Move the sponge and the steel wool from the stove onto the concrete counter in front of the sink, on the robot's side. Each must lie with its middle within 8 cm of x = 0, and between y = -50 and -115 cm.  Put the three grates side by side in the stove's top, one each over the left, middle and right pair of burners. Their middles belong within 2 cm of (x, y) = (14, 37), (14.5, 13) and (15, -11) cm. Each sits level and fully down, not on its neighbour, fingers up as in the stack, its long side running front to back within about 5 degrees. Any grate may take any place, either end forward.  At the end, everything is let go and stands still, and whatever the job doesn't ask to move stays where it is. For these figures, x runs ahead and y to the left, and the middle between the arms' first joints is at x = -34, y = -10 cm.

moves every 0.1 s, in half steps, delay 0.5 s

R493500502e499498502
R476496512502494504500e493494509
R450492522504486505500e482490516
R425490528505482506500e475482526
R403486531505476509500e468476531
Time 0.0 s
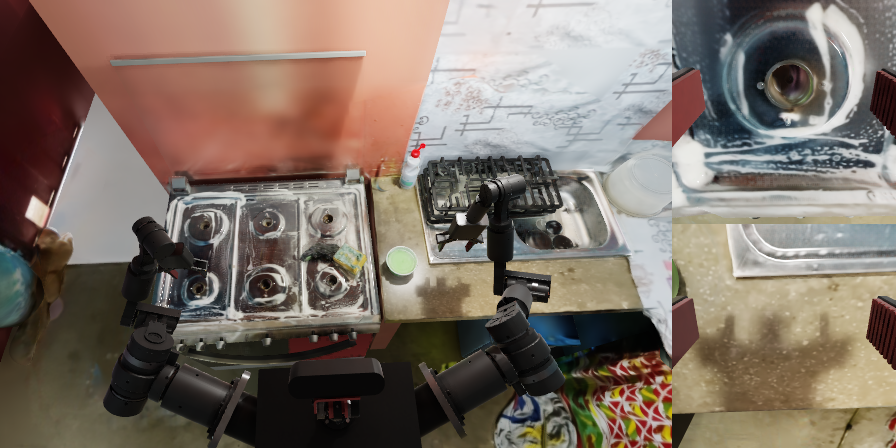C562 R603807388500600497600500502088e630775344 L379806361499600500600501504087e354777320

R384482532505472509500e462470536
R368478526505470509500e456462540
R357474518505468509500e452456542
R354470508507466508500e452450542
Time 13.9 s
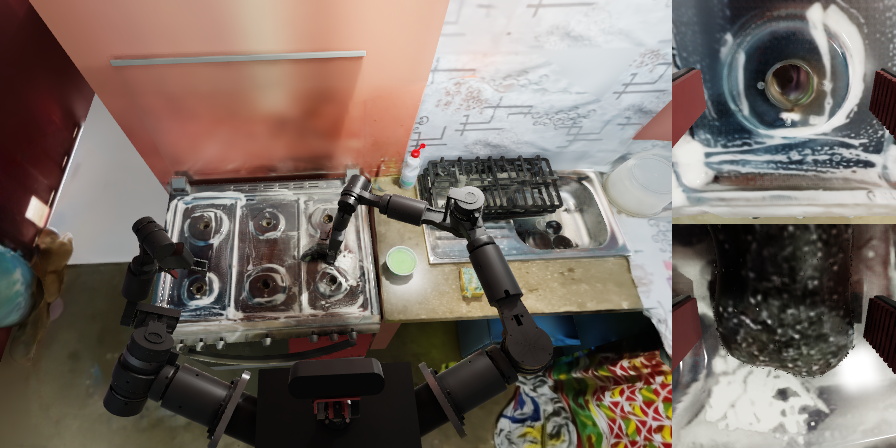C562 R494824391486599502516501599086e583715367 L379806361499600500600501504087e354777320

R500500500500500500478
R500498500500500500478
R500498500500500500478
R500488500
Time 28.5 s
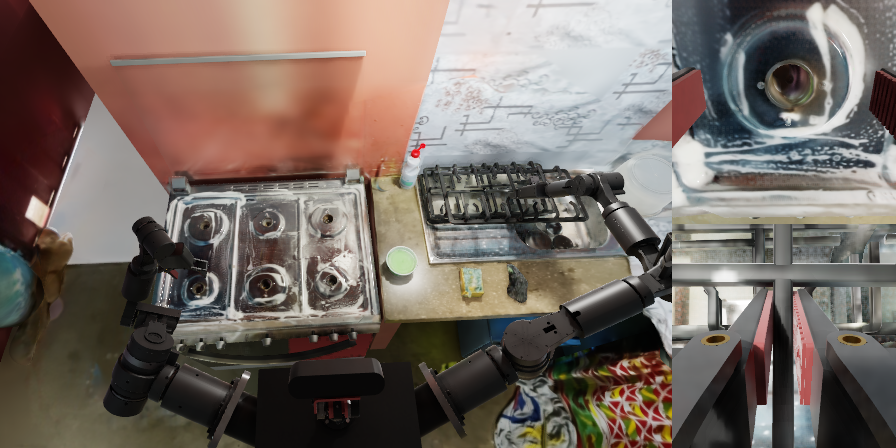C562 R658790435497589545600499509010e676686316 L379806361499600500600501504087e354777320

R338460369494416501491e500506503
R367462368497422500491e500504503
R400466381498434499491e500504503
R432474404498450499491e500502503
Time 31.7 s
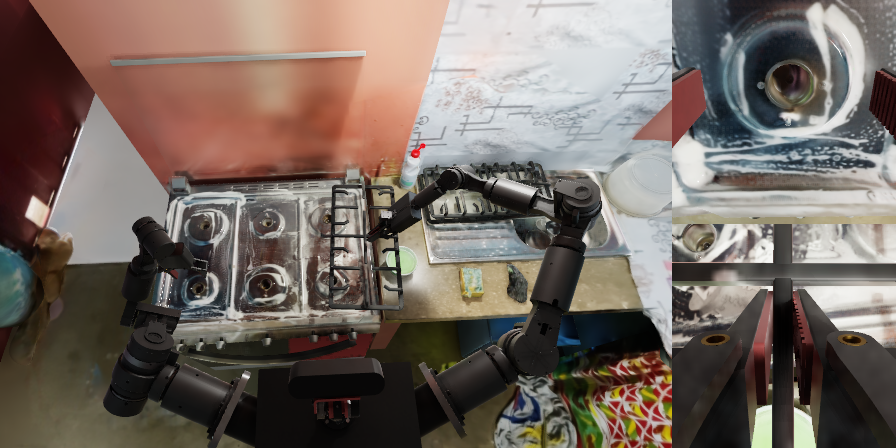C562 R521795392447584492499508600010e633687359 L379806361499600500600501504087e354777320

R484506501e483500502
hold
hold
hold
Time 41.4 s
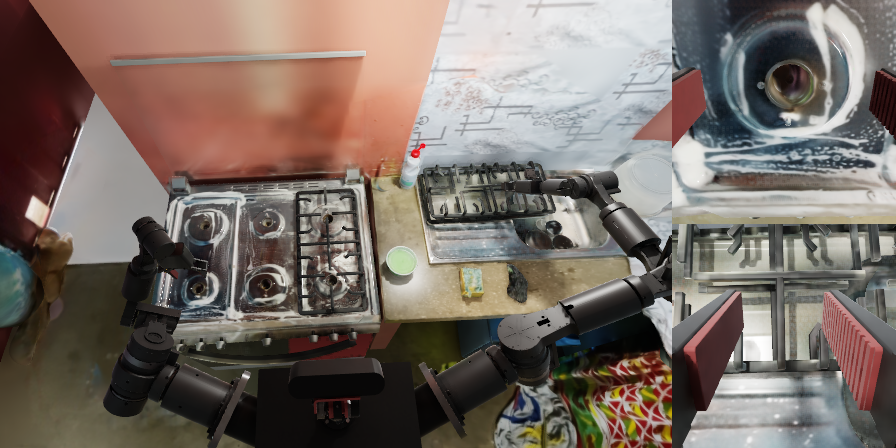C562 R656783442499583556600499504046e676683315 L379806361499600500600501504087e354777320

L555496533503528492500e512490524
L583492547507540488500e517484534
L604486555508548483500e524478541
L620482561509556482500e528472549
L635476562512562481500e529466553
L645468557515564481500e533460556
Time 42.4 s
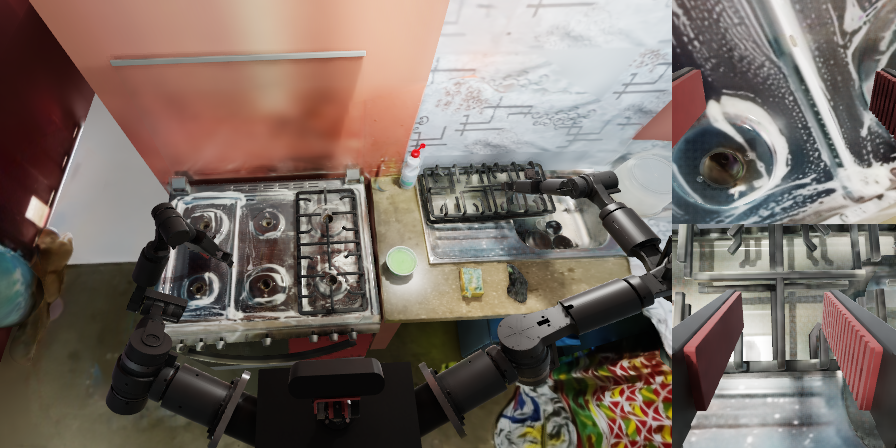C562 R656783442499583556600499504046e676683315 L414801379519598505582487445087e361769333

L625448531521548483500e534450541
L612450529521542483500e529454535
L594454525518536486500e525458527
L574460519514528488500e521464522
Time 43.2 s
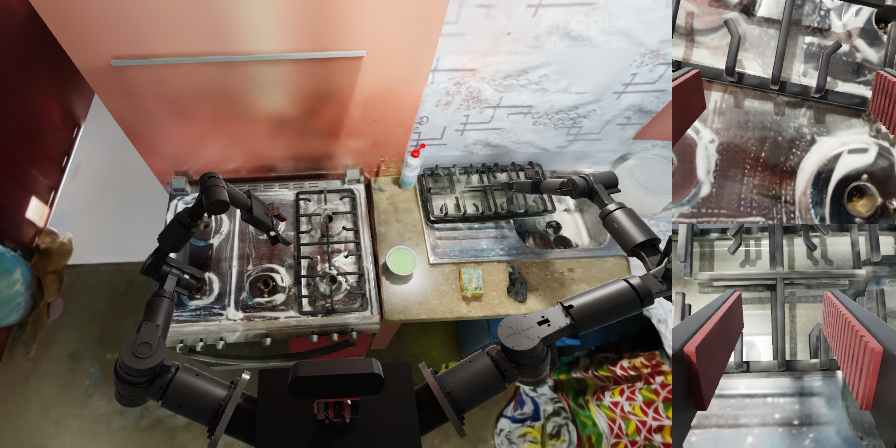C562 R656783442499583556600499504046e676683315 L466783393547588505517496402087e373753349

hold
hold
hold
L524544506e512518494
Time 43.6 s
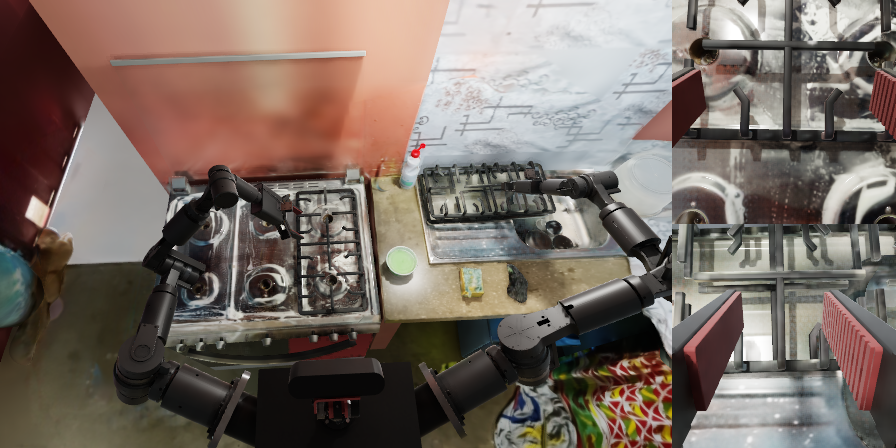C562 R656783442499583556600499504046e676683315 L474779395551586505508501400087e376749352

L571642512498500499500e533562477
L600720502e548592458
L578692487499502502500e540578458
L534592483e519538479
L508518493
hold
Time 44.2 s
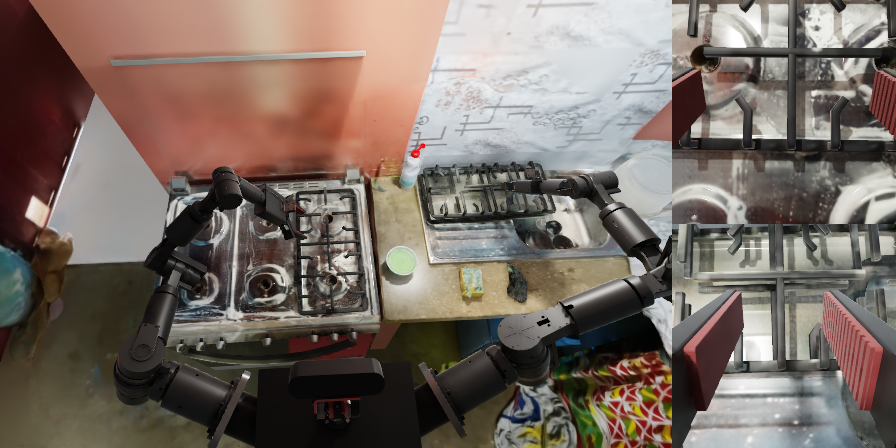C562 R656783442499583556600499504046e676683315 L481791398553585506507502400087e378753350

hold
hold
L500500500500500500460
L500500500500500500460
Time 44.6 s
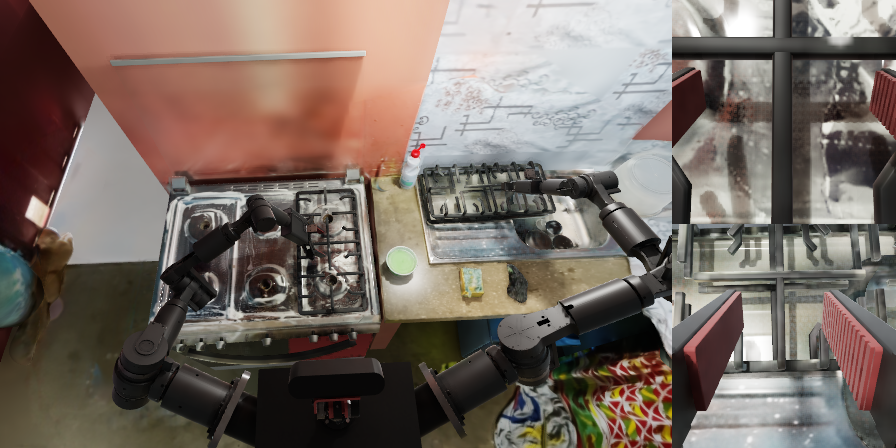C562 R656783442499583556600499504046e676683315 L491816395552586504506501400087e384764345

L500500500500500500460
L500500500500500500460
L500500500500500500462
L500500500500500500475
L500500500500500500491
L500500500500500500491
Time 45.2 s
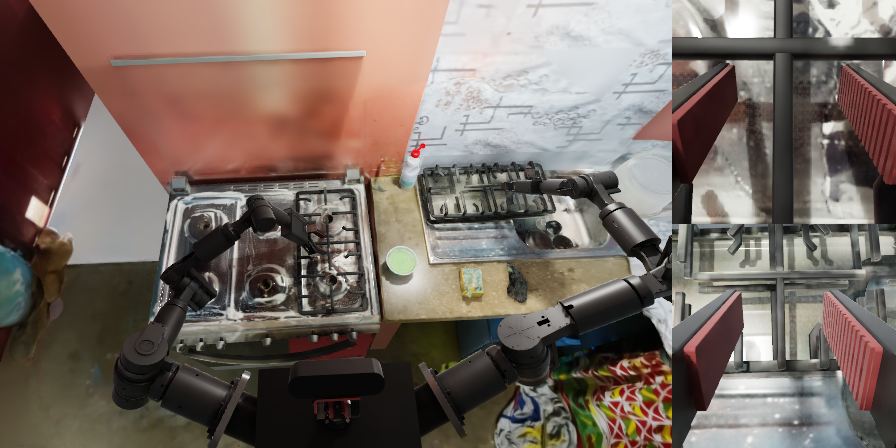C562 R656783442499583556600499504046e676683315 L490816396551586504507501400032e384764345

L500500500500500500491
L502494501
L505488504
L505480504
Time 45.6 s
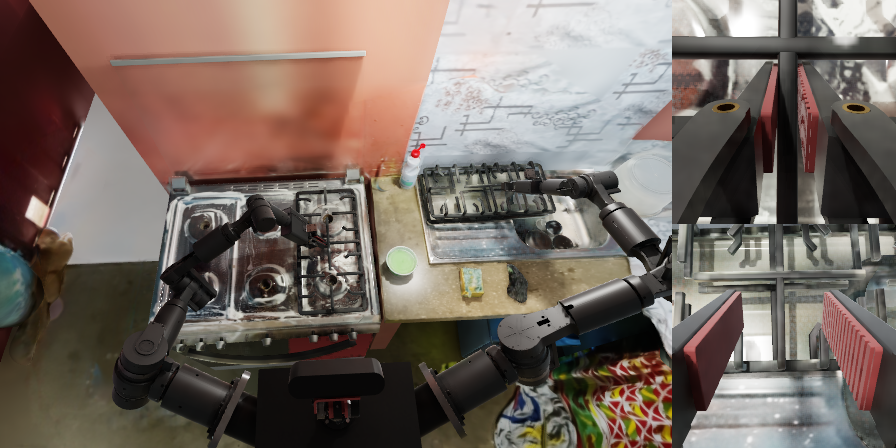C562 R656783442499583556600499504046e676683315 L490816396551586504507501400010e384763345

L505472504
L505474504
L500472503
L496468502
L494464501
L496468499
L500480503
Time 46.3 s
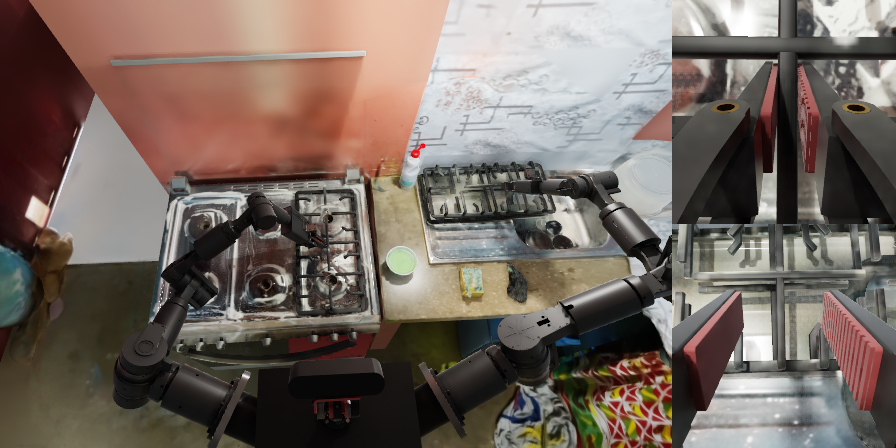C562 R656783442499583556600499504046e676683315 L490813396550587503506500400010e385762346

L505488504
L505490504
L505492504
L505492504
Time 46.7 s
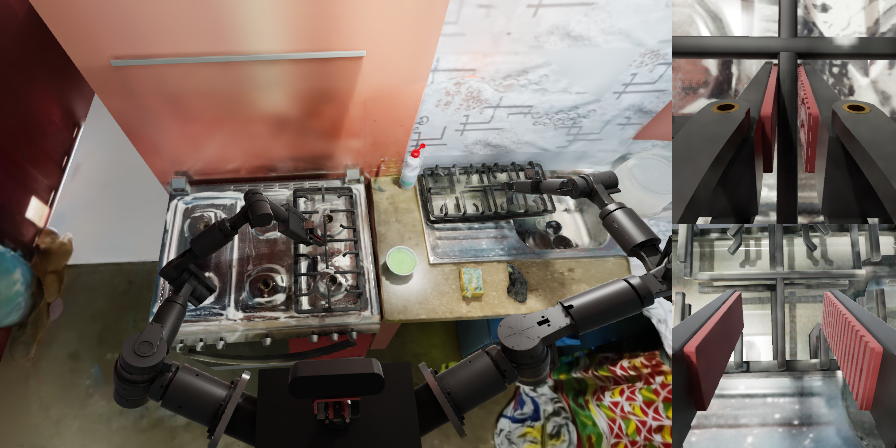C562 R656783442499583556600499504046e676683315 L488809395550587503506500400010e384760347

L505490504
L503494502
L502496501
hold
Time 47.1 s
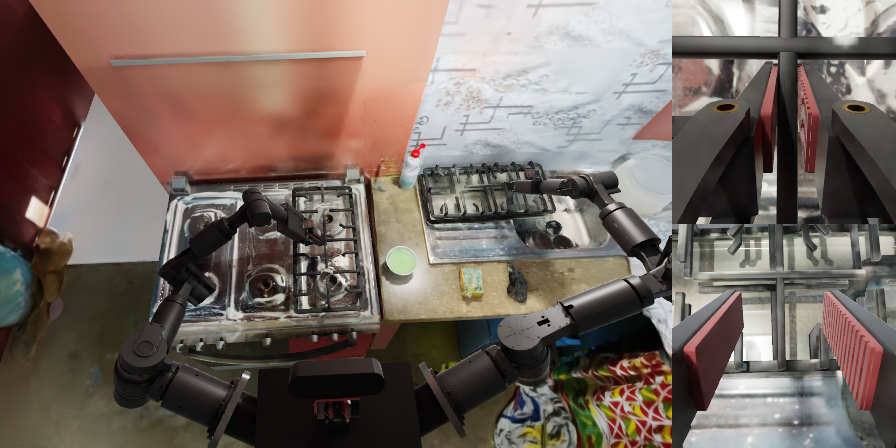C562 R656783442499583556600499504046e676683315 L488808395550587504507500400010e383760347

hold
hold
hold
L487496497e492502497
L446482491496504499490e473506492
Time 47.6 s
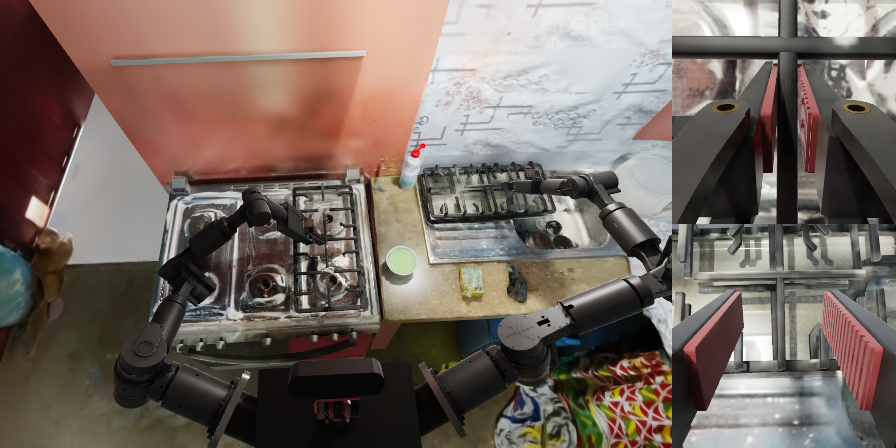C562 R656783442499583556600499504046e676683315 L488807395550586504507500400010e382760347

L392466479493510499490e448510485
L348452471494512501491e426512475
L318444460497514500491e415512466
L302442452502518501490e411512461
L302444445506518502491e416508458
L323452444506514502490e427504461
L361466450505512504491e445500467
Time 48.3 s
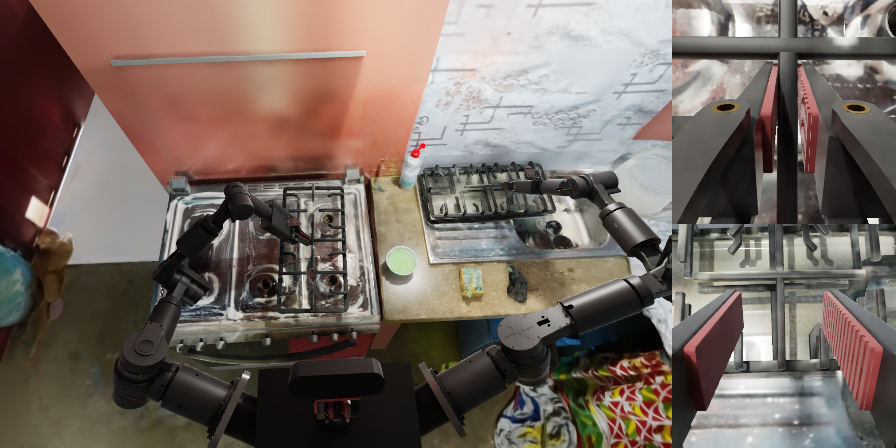C562 R656783442499583556600499504046e676683315 L468800391551586497500497400010e373762344

L413482468503508502491e468498480
L467494487e486500492
L495500496
hold
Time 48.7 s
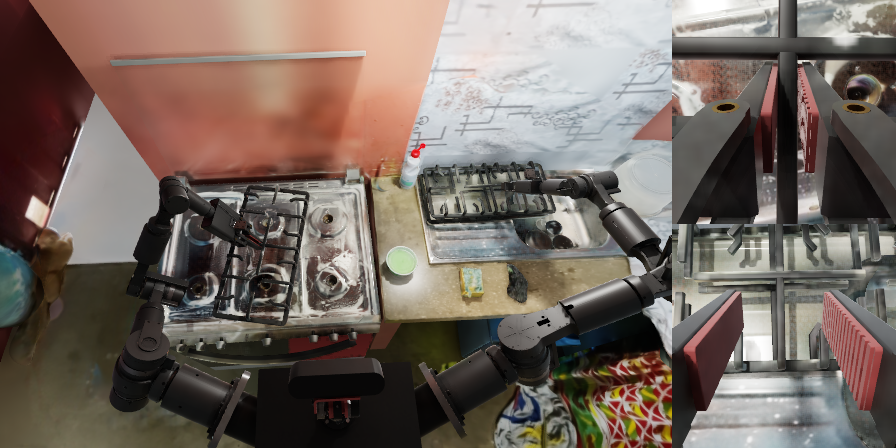C562 R656783442499583556600499504046e676683315 L428788380549587493486500401010e358763337

hold
hold
L479514504497496500490e480496487
L428544520492488497491e430488450
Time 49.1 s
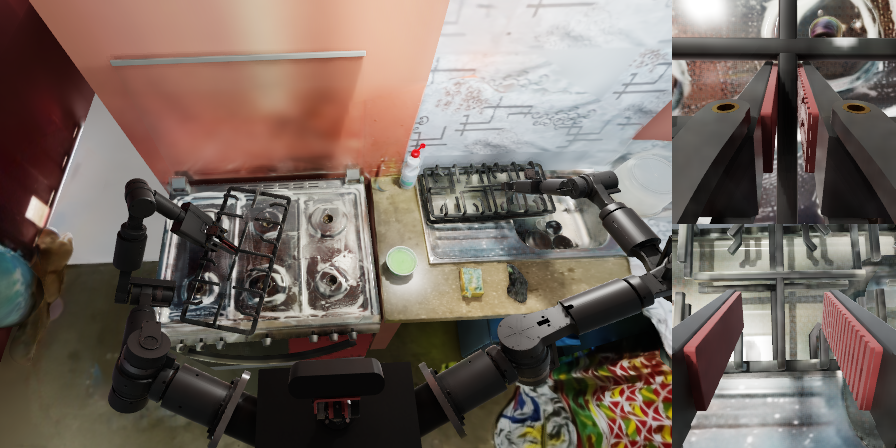C562 R656783442499583556600499504046e676683315 L418785376548587493483502402010e352763333

L361574539491476495491e385470410
L305584546494464498491e368446390
L292574539498462503491e387434394
L346544522499476507491e430444430
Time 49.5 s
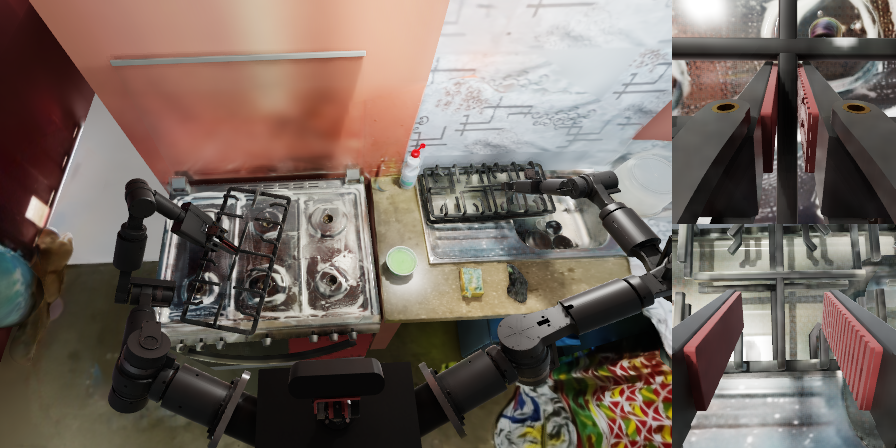C562 R656783442499583556600499504046e676683315 L415788377550587493483501401010e345761327

L434516504499490504491e472472474
L487502497
hold
hold
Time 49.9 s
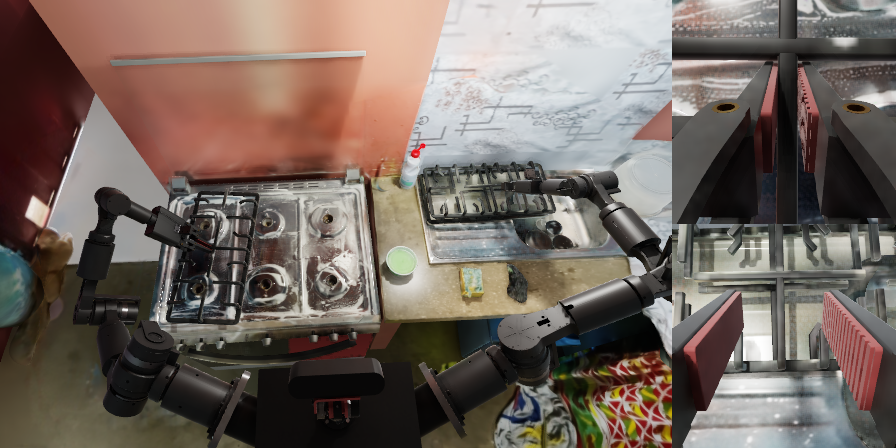C562 R656783442499583556600499504046e676683315 L379803386551586502505499400010e329755314

hold
L503510500
L506522502500500497491
L506526505
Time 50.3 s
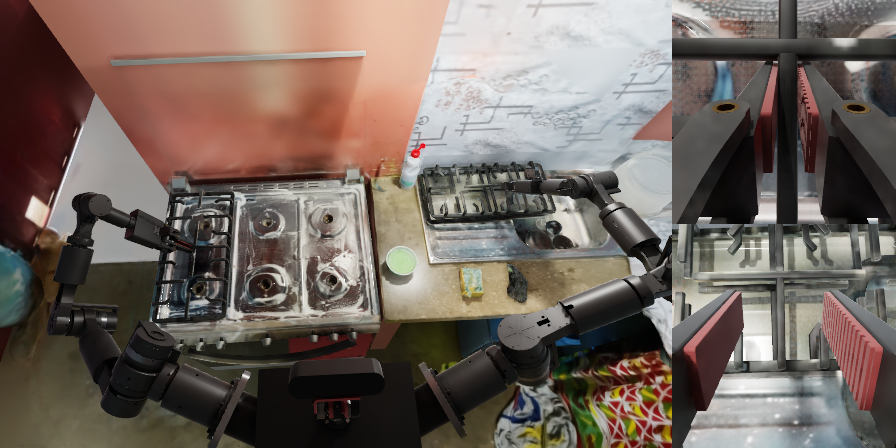C562 R656783442499583556600499504046e676683315 L374804386550587503507499400010e324751309

L506526502500500497491
L506522502
L504516501500500497491
L502514501
L500516500
